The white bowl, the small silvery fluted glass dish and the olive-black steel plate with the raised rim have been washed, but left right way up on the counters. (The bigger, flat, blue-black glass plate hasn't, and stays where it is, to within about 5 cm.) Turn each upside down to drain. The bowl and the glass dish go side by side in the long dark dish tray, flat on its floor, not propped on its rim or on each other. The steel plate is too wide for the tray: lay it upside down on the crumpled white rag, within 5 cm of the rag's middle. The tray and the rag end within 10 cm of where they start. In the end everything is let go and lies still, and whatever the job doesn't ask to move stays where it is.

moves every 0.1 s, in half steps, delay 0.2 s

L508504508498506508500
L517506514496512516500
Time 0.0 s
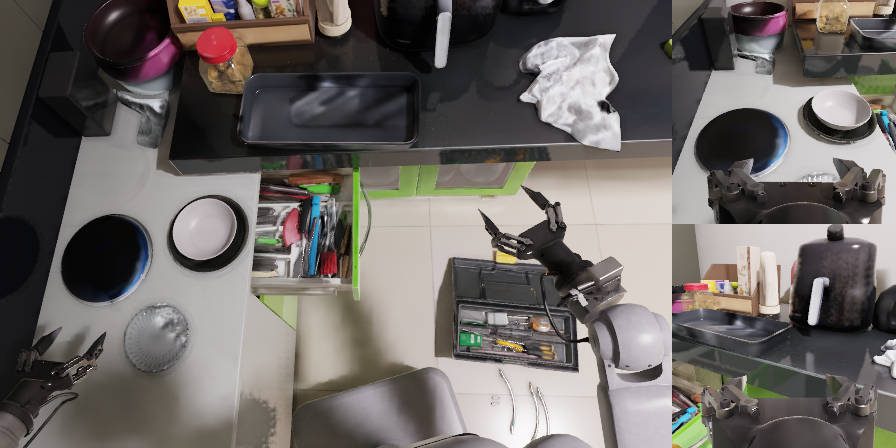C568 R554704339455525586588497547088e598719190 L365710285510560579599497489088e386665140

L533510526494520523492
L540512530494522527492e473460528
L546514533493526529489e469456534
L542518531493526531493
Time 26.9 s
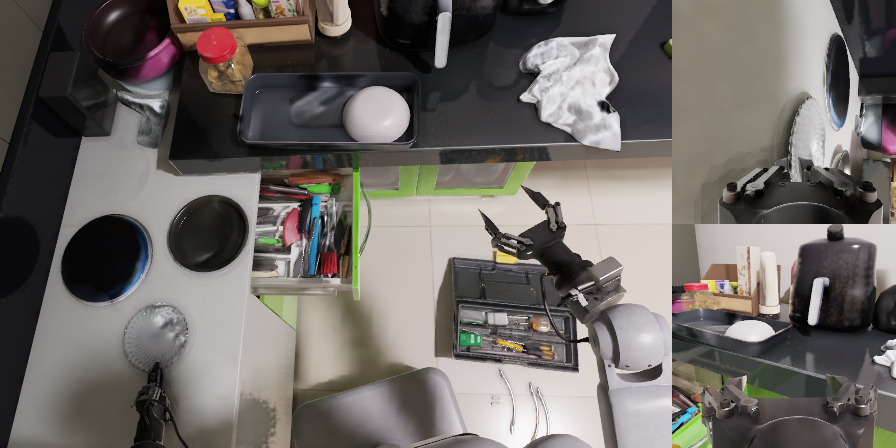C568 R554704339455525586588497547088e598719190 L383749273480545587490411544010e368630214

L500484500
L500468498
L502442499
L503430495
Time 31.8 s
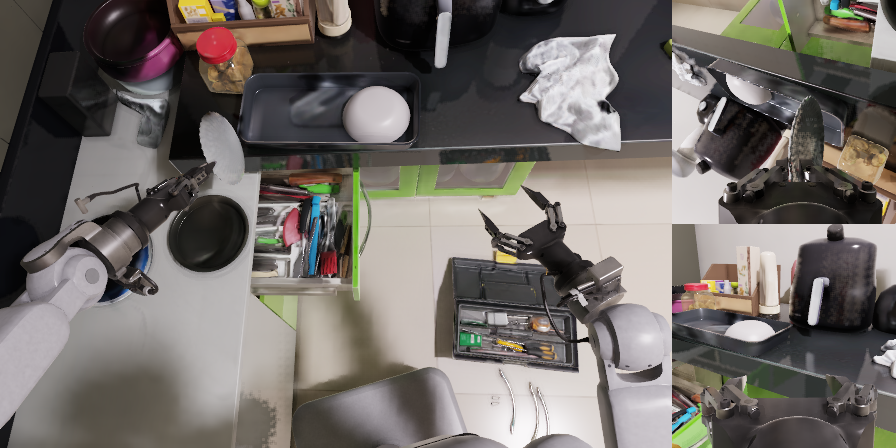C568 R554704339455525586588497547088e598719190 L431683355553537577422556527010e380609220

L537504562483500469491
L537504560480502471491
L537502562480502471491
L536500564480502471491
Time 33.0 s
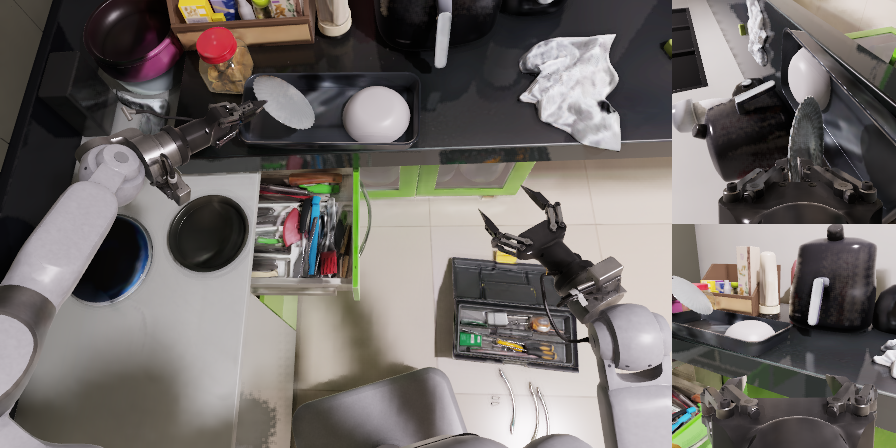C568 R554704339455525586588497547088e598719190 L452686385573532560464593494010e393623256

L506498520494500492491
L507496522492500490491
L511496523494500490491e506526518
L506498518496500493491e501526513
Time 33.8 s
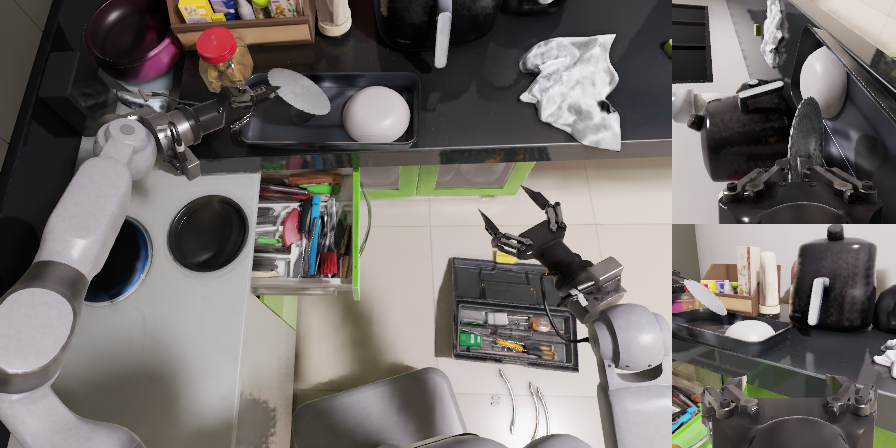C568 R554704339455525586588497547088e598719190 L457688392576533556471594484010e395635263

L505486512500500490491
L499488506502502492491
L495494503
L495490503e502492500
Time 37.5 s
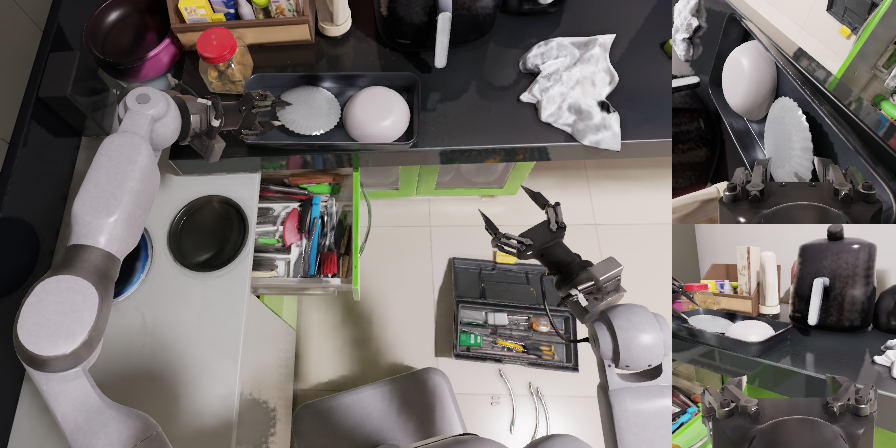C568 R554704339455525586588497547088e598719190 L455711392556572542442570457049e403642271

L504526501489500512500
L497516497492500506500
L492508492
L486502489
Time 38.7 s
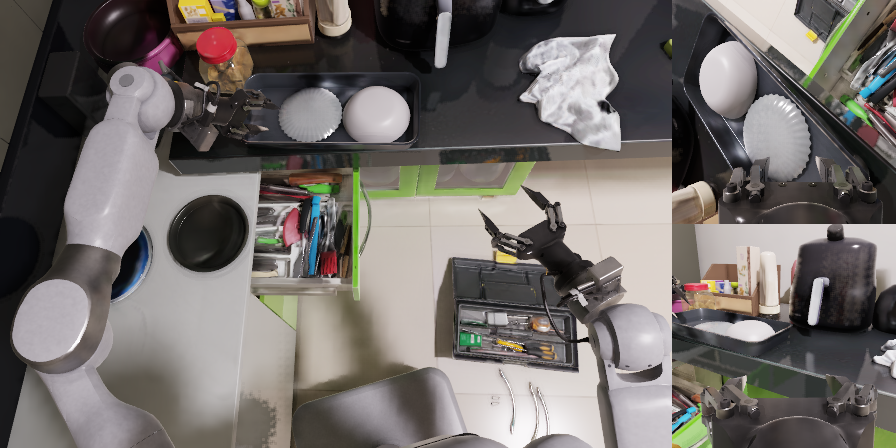C568 R554704339455525586588497547088e598719190 L448706388549579537437561453051e401644271

L499510496
L499510496
L499510496
L499506498
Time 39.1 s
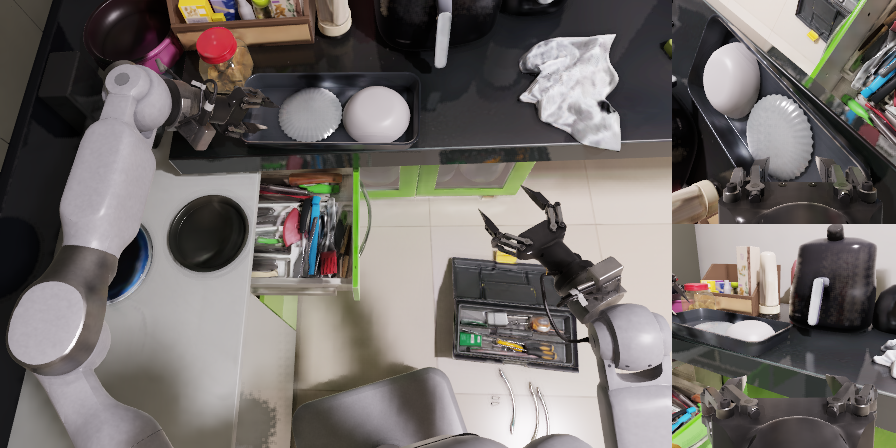C568 R554704339455525586588497547088e598719190 L449706388549579537437561453051e401644270

L500504498
hold
hold
hold
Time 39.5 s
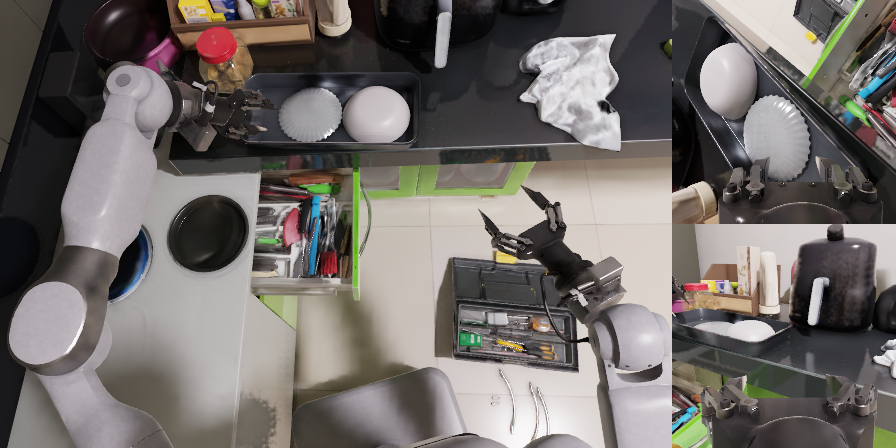C568 R554704339455525586588497547088e598719190 L449707388549579536436561453051e401645271

hold
L511502507502498500495
L523506514502496499495
L544508521503494497486
L551510527503494497489
L555508527503494497483
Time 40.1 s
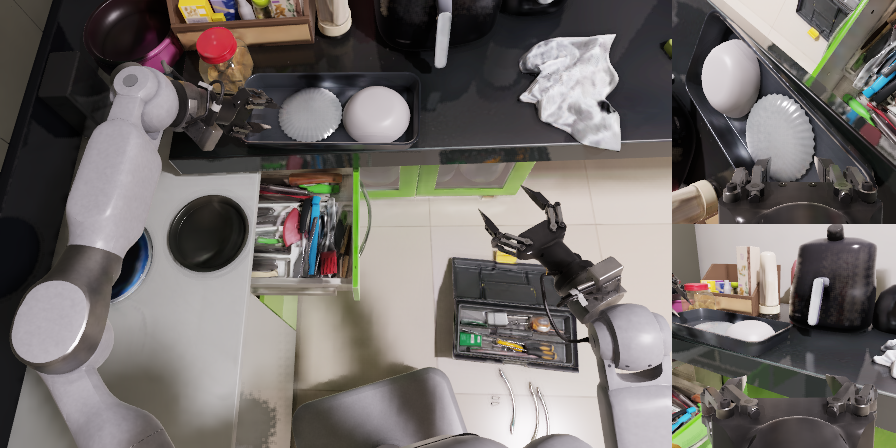C568 R554704339455525586588497547088e598719190 L452708390548579539438562451044e403645272

L552508531503492497488
L550510532503492497484
L550512530503492497490
L548514530503492497488
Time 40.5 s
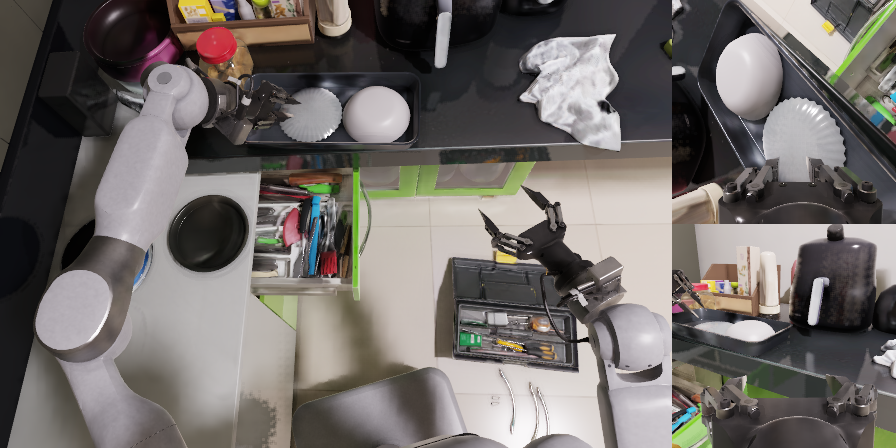C568 R554704339455525586588497547088e598719190 L463710396548577542442564450025e408647275

L548514530503494497492
L548516530503494497490
L546518530503494497494e542526520
L546518530502494499489e547528519
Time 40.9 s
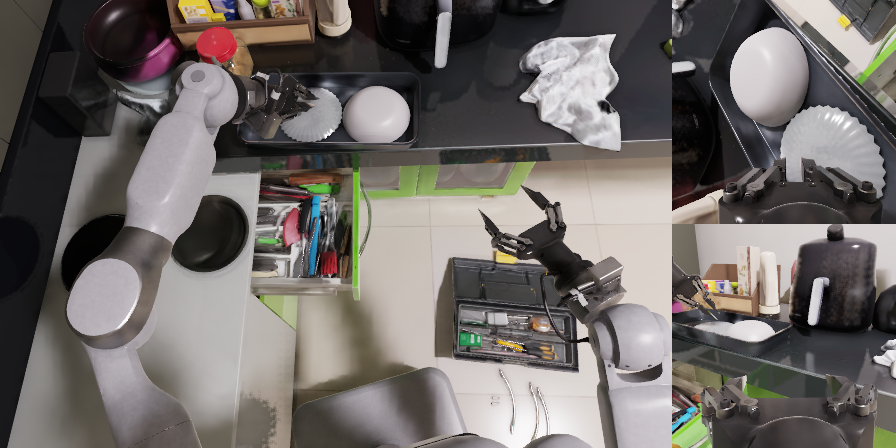C568 R554704339455525586588497547088e598719190 L473713402547575546446566448011e416650279

L550516530501494496493
L534520520
L513524513
L493520504
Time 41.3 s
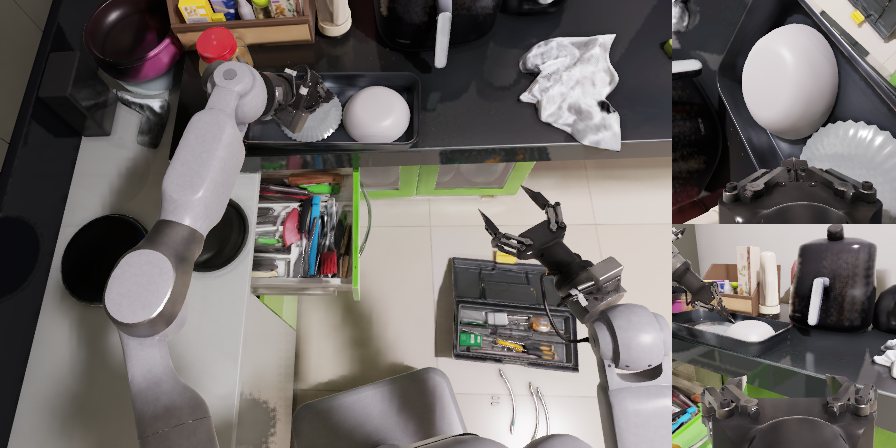C568 R554704339455525586588497547088e598719190 L482716406547574548448567447000e423654282

L492514498
L485506494
L481504493
L477500493
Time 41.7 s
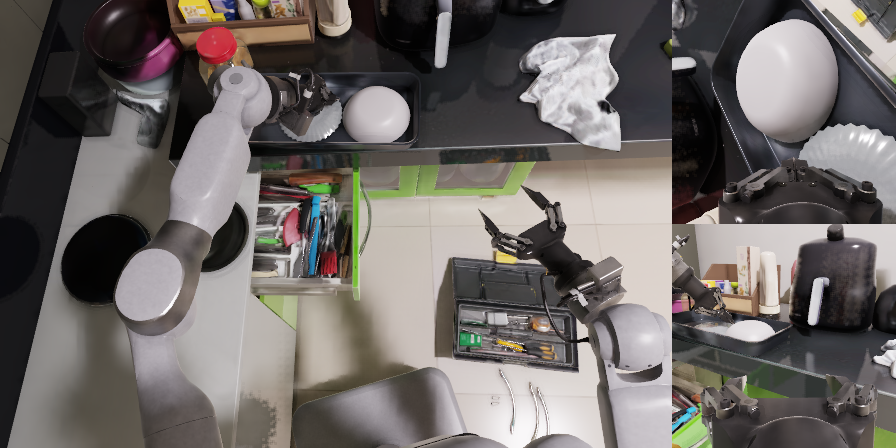C568 R554704339455525586588497547088e598719190 L481720406547574548449567447000e423656282

L478498491
L481494491
L485488494
L489474495
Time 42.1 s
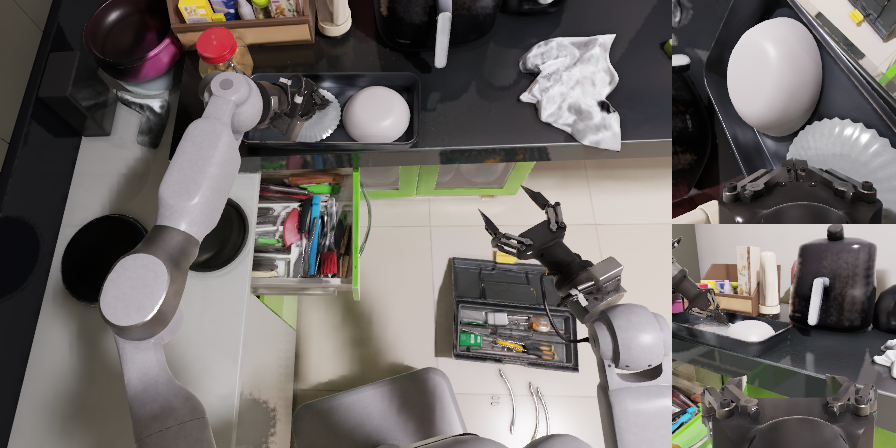C568 R554704339455525586588497547088e598719190 L477720404547574548449567447000e419655281

L486460497
L492466500
L498482501
hold
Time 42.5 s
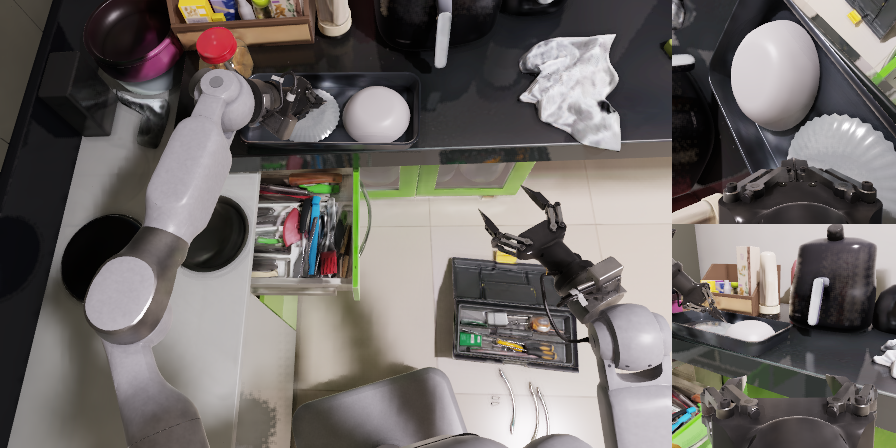C568 R554704339455525586588497547088e598719190 L475715404547574548449567447000e417653280

hold
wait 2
L486480489
L473462473500498500500
L460448460502496500514
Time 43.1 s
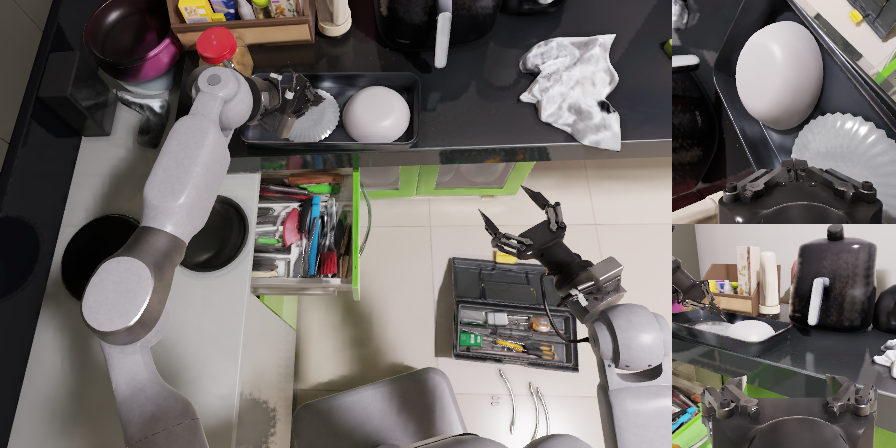C568 R554704339455525586588497547088e598719190 L475714402547574548449567447000e413651278

L461446448502496500506
L462464442500496500505
L462480444500496498500
L462496444500494500500
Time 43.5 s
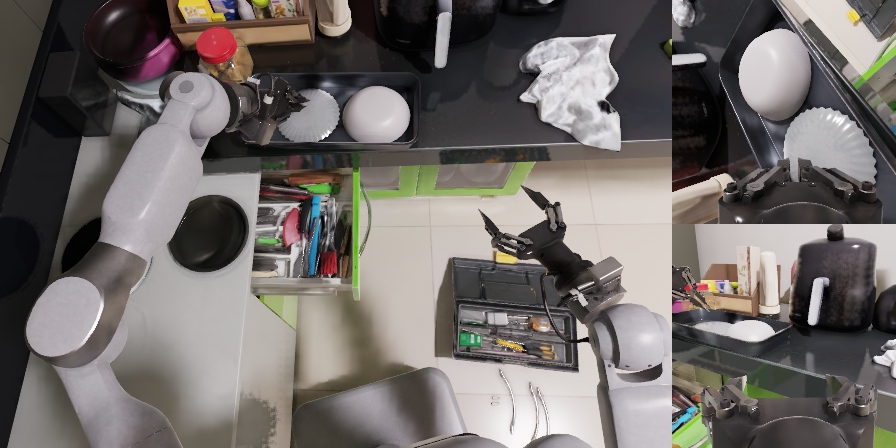C568 R554704339455525586588497547088e598719190 L466706395545574550451567445006e402647272

L460498445500494500500
L464498444502494500500
L459500447502494500500
L462502444500494500500
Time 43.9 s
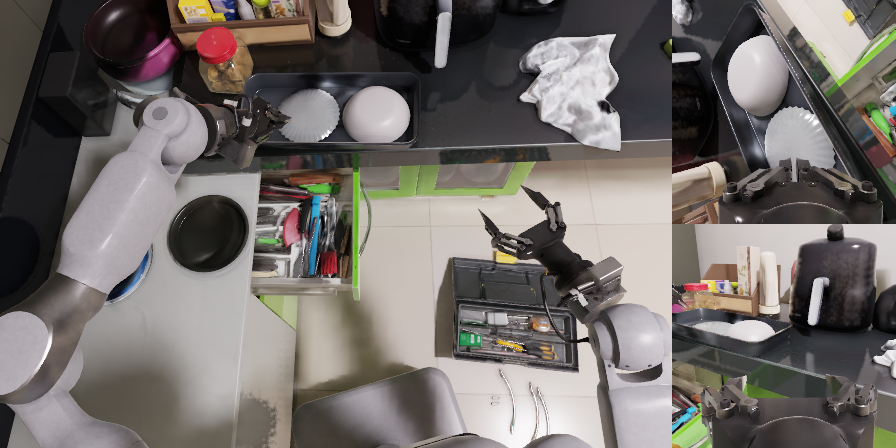C568 R554704339455525586588497547088e598719190 L456704383542574553455568442004e389645260

L459500447500494498500
L458500445500494500505
L457500447500492500505
L460500445502494500505
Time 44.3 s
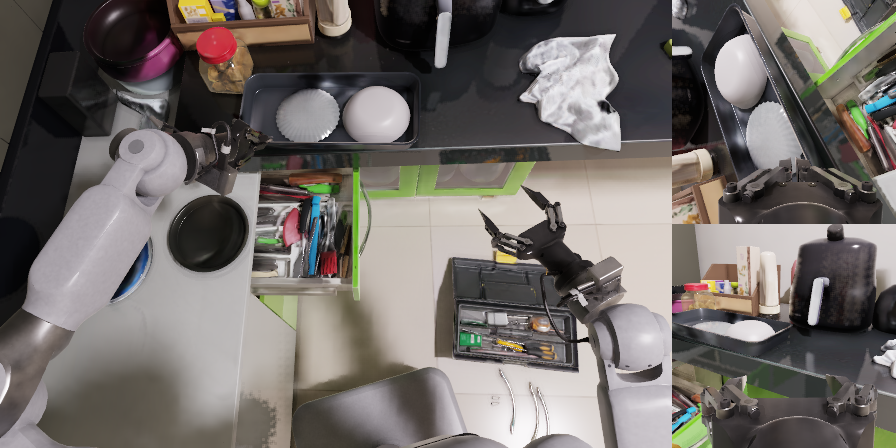C568 R554704339455525586588497547088e598719190 L448704374540574555457568440004e380645250

L458502445502494500500
L457502447500492500500
L459502447500492500500
L459510447500494500500
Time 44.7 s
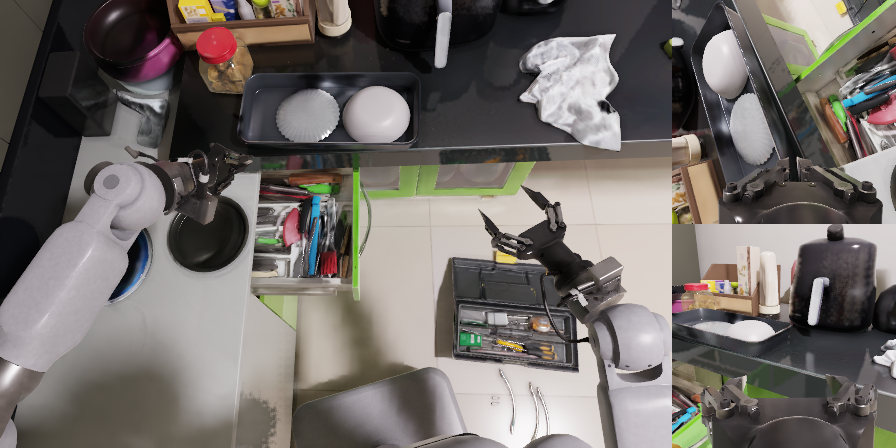C568 R554704339455525586588497547088e598719190 L438704362536573558461568438008e372646236

L459518447500494500500
L461524450500494500500
L463530450500494500500
L461532450500494500500
